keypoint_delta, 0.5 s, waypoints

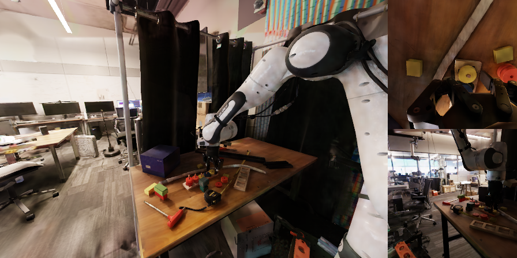R 95 431 686, 0 100 0, 66 0 -75, 52. Camera 457, -1 24 97, 100 3 0

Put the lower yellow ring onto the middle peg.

R500499497504500497498500504
